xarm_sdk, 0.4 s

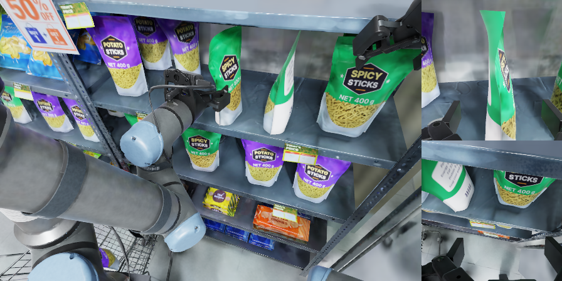R 371 -231 324, 48 0 -88, -1 -100 0, 88. L 504 103 184, 93 -31 -18, -32 -95 1, 88. Camera -39 15 559, 66 13 -74, 12 -99 -6
right.set_servo_cartesian([370.8, -230.7, 323.9, -179.9, -28.7, -0.6])
right.set_gripper_position(850)
left.set_servo_cartesian([503.6, 103.0, 183.9, 178.4, -79.4, -16.9])
left.set_gripper_position(850)

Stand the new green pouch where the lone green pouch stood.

left.set_servo_cartesian([558.0, 84.7, 167.2, 179.4, -82.0, -14.9])
left.set_gripper_position(462)
